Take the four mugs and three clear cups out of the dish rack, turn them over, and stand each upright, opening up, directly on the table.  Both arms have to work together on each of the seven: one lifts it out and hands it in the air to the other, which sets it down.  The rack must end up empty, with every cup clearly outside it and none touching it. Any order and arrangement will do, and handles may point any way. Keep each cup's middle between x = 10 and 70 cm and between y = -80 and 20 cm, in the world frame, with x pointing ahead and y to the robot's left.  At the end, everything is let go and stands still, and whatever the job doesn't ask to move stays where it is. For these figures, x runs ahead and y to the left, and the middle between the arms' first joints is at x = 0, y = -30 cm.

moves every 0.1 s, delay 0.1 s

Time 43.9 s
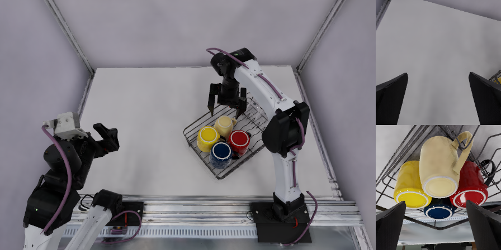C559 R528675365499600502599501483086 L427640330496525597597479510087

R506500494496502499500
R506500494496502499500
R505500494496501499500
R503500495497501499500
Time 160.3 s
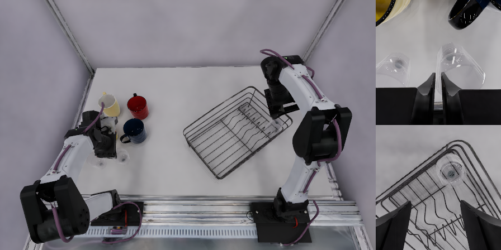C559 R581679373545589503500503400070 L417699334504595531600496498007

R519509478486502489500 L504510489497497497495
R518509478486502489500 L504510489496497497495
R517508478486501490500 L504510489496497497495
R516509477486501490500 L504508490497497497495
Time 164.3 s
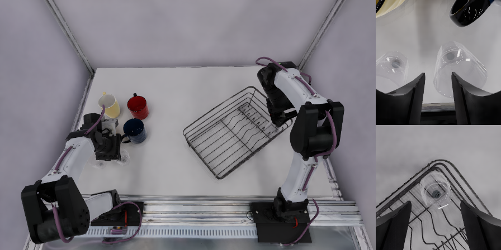C559 R587687367556583490497490401070 L417701333504595530600496499036

R500522501 L499478503
R500516501 L499470504
R500511501 L499467506
R500509499 L499468504
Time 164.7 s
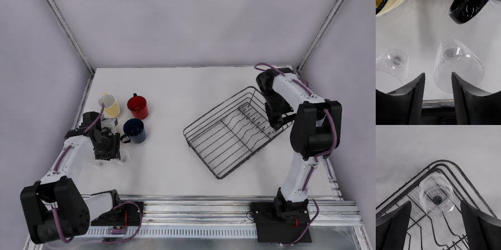C559 R587692367555583491497491400070 L417698333504596529600496499036

R500507497 L500473500
R500506497 L500476498
R500506496 L500477500
R500506496 L500478500
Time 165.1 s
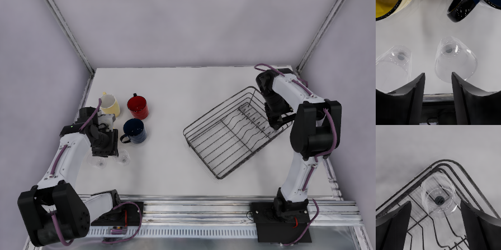C559 R587693367555583491497492400070 L417693334504596529600496499036

R500505496 L500480501
R500504498 L500480501
R500503499 L500480502
R500503499 L500481502
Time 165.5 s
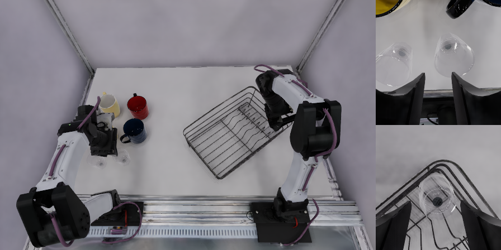C559 R587693367555583491497491400070 L417690333504596529600496499036

R500503499 L500484502
R500502499 L500486502
L500487502
L500488503
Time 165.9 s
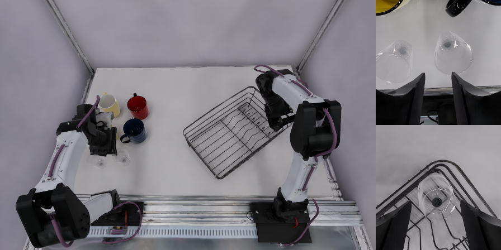C559 R587693366555583490497491400070 L417689333504596528600496499036

L499487504
L499489504
L500493502
L501498499
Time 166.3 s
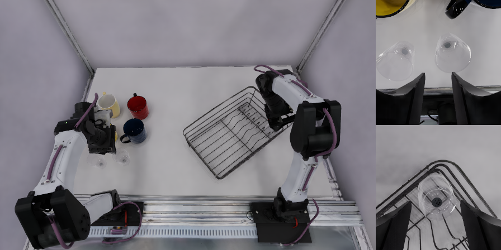C559 R587694366555583490497490401070 L417686334504595531600496499036

hold
hold
hold
hold
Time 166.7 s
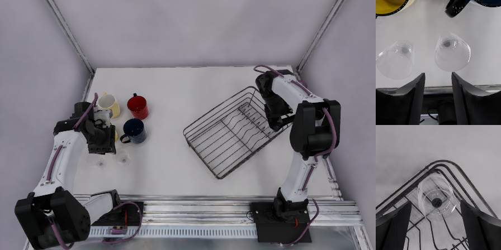C559 R587694366555583490497490401070 L417686333504595530600496499036

hold
R500500501500500499460 L503499501500499498500
R500500501500500499460 L506497502501499496500
R500500501500500500460 L513492503503498490500
R500500501500501500460 L519486505504497486500
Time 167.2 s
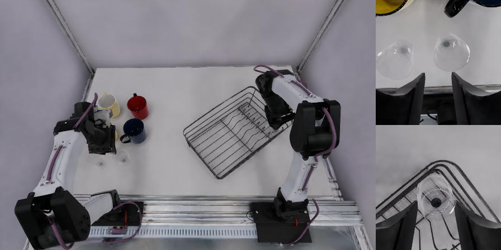C559 R587694366555583490497490401051 L418685334505595531600495500036

R500497501500501500460 L527481506506496481505
R500494501500501500460 L531477506506495477505
R499484500 L535477505506494474506
R498473500 L536476505505495472500
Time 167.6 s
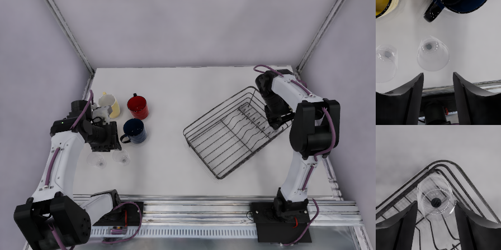C559 R587694366555583489497489401051 L424681335519591536598479502041

R498460498502499501490 L536477506504496472500
R498452496502498503490 L535477506504497473500
R500457494502498503490 L528482506503497478500
R497451492506496507490 L528481506504498478505
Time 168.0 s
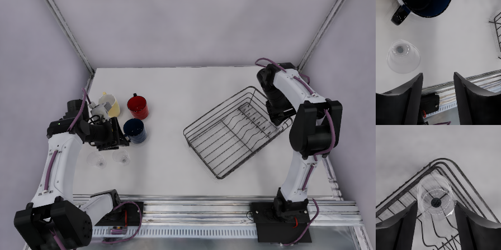C559 R586686368555583490497489401051 L433675336538583540590457505043

R494446489508493511490 L529481507504498476505
R495453489508494511490 L524484507504499480500
R487455490511492514490 L526485508504499478500
R478462488511489516490 L529486508504500476500
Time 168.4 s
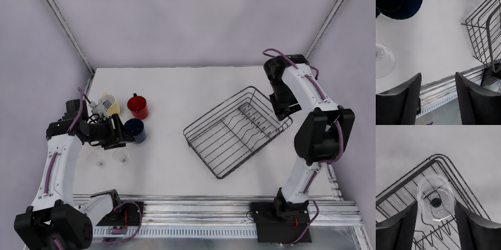C559 R585675366549587497503496400051 L440670337551574543581441506047

R465468487513487520490 L534485508503501473505
R457472486514485522490 L536484508503502471505
R452476488516485523490 L538483509503503470506
R448478492517484524490 L539483509503504469500
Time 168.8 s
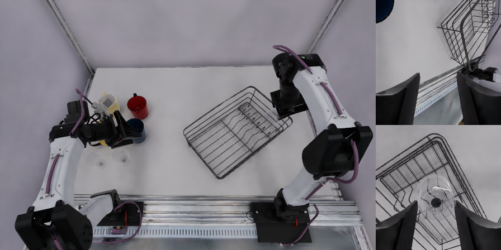C559 R578666362534594510512506401051 L447667339565561546566425506052

R446480494517484524490 L539482509503504469500
R446479496518484524490 L539481509504505470500
R446479496519484525490 L538480509504506471500
R446478496520484525490 L537479509504506471500
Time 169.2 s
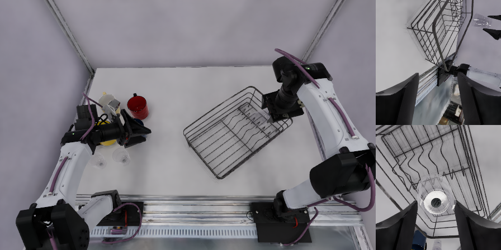C559 R565662357513596524522521405051 L458665341579542544544410507054

R446478497520484526490 L534479509504507473500
R445476499521484526490 L532480508504507474500
R444477499521484526490 L530481507503507476500
R443477499521484526490 L530482505504507477500
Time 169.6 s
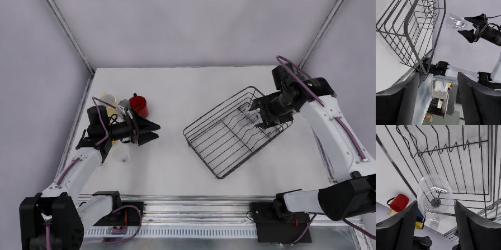C559 R552660353489593536528538412051 L468662343589522540521402507054

R443476499522484527490 L530482503505506480500
R443474500522485527490 L530482501506505482500
R444473500522485528490 L528483500507502485500
R443471500522485529490 L525485501507499488500
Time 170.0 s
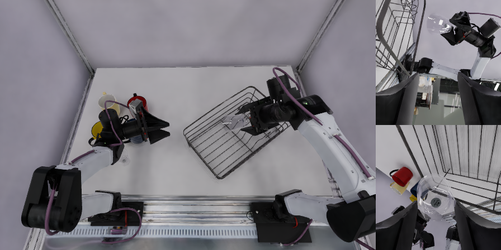C559 R538659349467584544531554422051 L478661344594506533504400508054

R443470500523485530490 L518489501506497491500
R443469499523485530490 L512492502505496494500
R446467498523486529490 L505497503504496496500
R451464499522487528490 L502500503502496498500
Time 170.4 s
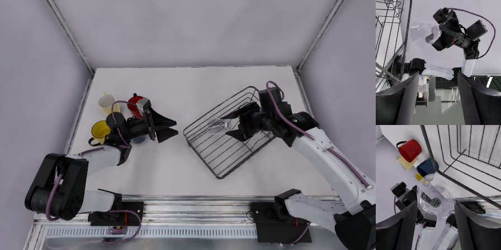C559 R524660347446569548529568433051 L484657343595498531496400504054

R458463500521489526490 L500503502501497499500
R469463502517492521490 L500504501
R474463501516492519490 L500504500
R477464499515492517490 L500504500
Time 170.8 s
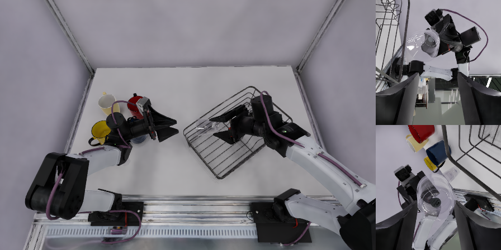C559 R515659346433555549522578442051 L484656344595497533495400504054

R478470496514492516490 L501504500
R479474494512492515490 L501504500
R481474495511493514490 L501502501
R484473496511494513490
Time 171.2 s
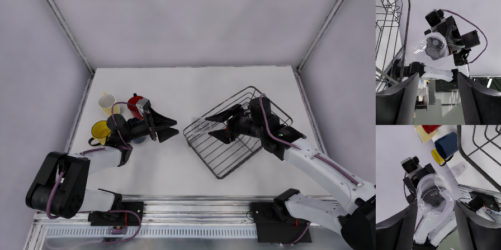C559 R510657345427547549518583447051 L484657344594496534495400503054

R484474496511494512490
R484476495510493512490
R485478495509494511490
R488478496508494510490
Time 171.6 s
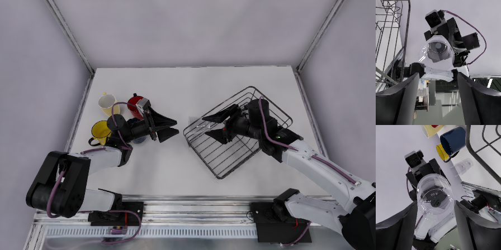C559 R508656345424542549515586451051 L484658344594496534495400503054

R491478496508495509490
R493478496508496509490
R493479496507496508490
R494480496507496508490
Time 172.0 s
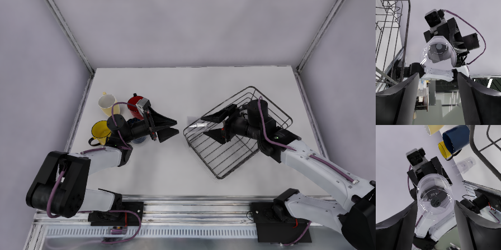C559 R507656345422540549514587452051 L484658344594496534495400503054

R494480497507496507490
R496482498506497506490
R497487498505498504490
R499491499503499502490
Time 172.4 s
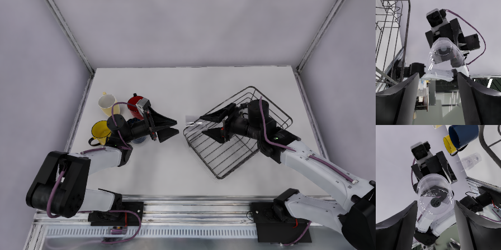C559 R505652344419534548511589456051 L484658344594496534495400503054

R500496500
hold
R501502501
R501502501
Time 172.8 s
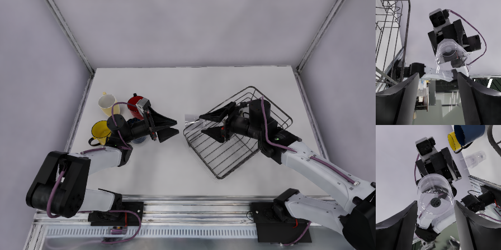C559 R505650344418531548510590458051 L484658344594496534495400503054

R501502501
R501502501
R501501501
hold
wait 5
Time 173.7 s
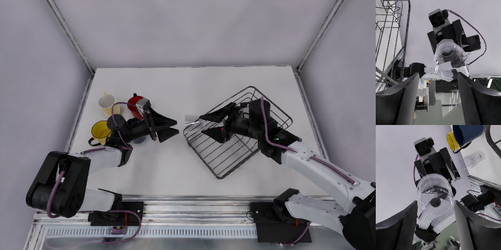C559 R505651344418532547510590457051 L484658344594496534495400503054

hold
R500498502 L502500500
R500498502 L504500500
R499498501 L510499501
R499498501 L516499501
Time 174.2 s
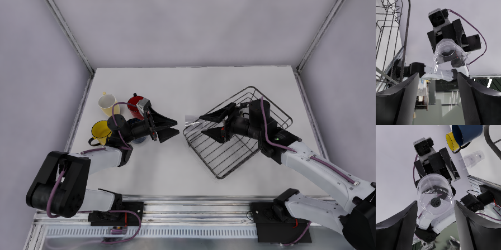C559 R505651343418532547510590457051 L485658344594496534495400503054

R499498501 L522498503
R500498501 L525497505
L523497506502497500500
L521497507502496500500
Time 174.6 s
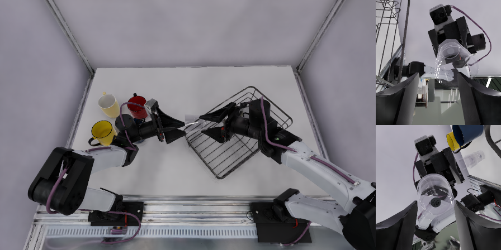C559 R505651344418532547510590457051 L492658342595497531495400505054

L514497507502496499500
L510497507502496499500
L504497507502497499460
L502494505503497499460
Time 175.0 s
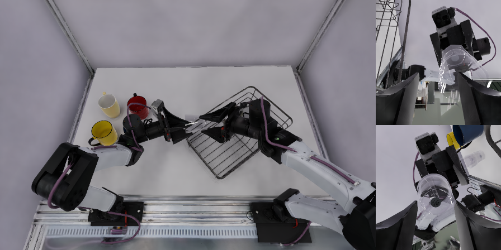C559 R505650344418532547510590457051 L496659343594498533496400506049

L501493504504498499460
L501493503504499499485
L500493502503499499491
R499498500 L500494502503499499495
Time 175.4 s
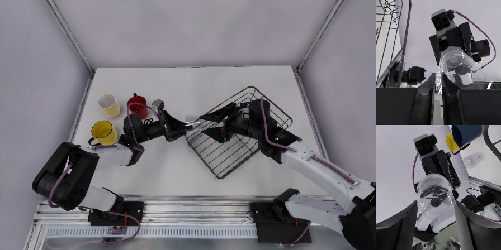C559 R505651344419533548511589456051 L497659344594498534496400505007

R499498500 L500494502503499499495
R499498500 L500494502503499499495
R499498500501500501525 L500494502503499499495
R499498500501500501525 L500495501
R501499500500500501524 L495495501502500500495
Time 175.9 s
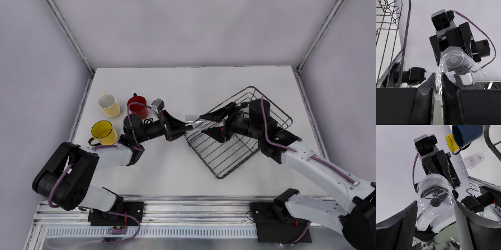C559 R505651344419532548510590458062 L497659344594498535496400504007

R503502499 L490497499501500501495
R511503499498502500500 L479499498501501506495
R517502497498504499500 L470501498500501510495
R529501497498511499500 L464506495499502516495
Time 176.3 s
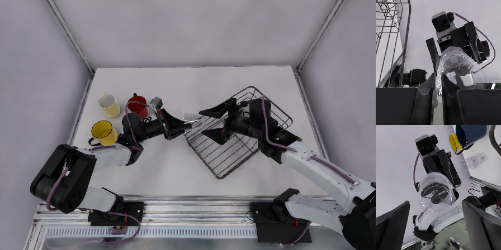C559 R505649344418530549509591460075 L494657345593498537498400501007

R538504495496516499500 L467512491496503520495
R546511495494522498500 L470521486493505525495
R551517497491527497500 L471528483490505528495
R553522500489530496500 L469534480488505530495
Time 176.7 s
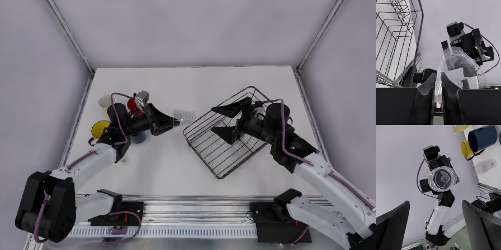C559 R515641342424522561500594466075 L484654347591511540515401495007

R554525502488531496500 L468537477487505531495
R552528504487531496500 L466539474487505531495
R551530504487530496500 L465539474488504531495
R540534505486524496500 L463539474489503531495
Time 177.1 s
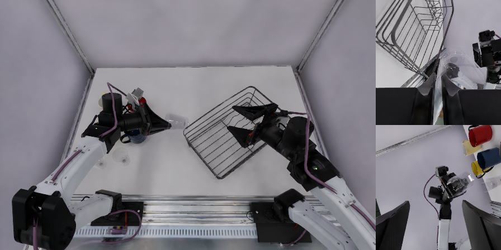C559 R529636340441519579488594469075 L476658345584538538542409497007

R533534505487520496500 L462539474489502531495
R522533505488514496500 L462539475490502531495
R515532504489509496500 L462539476490501531495
R510529503491506496500 L462540477490501531495
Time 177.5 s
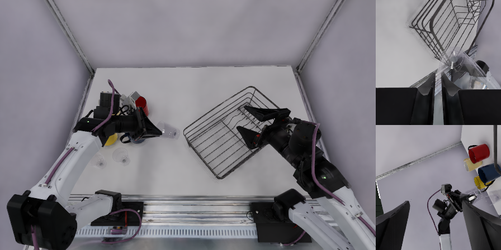C559 R536637341454522586483593467075 L467666341570562536567426498007

R508527502492505496500 L461540479490500531495
R507526502492504497500 L462540480491500531495
R507526502492504497500 L462540481491500531495
R505522501493503497500 L463540480492501531495
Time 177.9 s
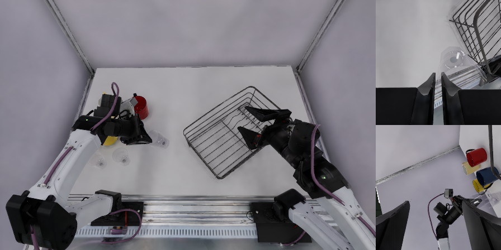C559 R538640341457525587484592465075 L456674339548580535586449500006

R504514501495502498500 L463542480492500531495
R502506500 L465547479491500529495
R501502500 L468550478490499526495
L475542480490499520495
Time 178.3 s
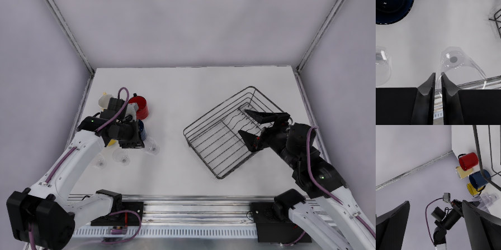C559 R539644342459531586485591461075 L448683337524591535597475499006

L482536485493498514495
L488531490495498510495
L492531490495498507495
L494529489495499506495
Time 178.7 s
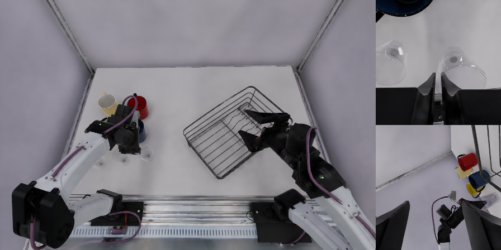C559 R539644342459531586485590460075 L443691335511594532599489499006

L495523490495499504495
L496521489495498502495
L497520489495498502495
L497522487494498501495
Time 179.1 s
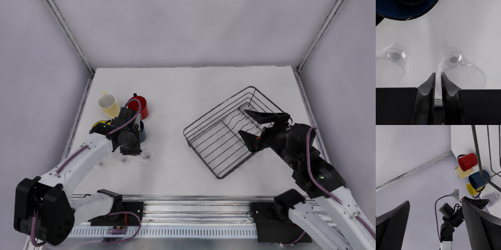C559 R539644342459531586485590460075 L442694335507594533600493499006

L498523487494498501495
L498520487494498501495
L498518487494498501495
L498517487494498501495
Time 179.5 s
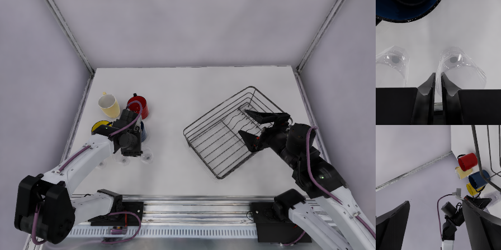C559 R539644342459531586485590460075 L442697335506594533600494499006

L498516486494498500495
L498515485493498500495
L498514485493498500495
L498513485493498500495
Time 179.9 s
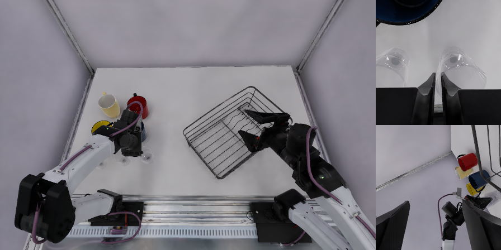C559 R539644342459531586485590460075 L442698336506594534600494499006

L498513485493498500495
L498512486494499500495
L499507490495499500495
L500503494497499500495
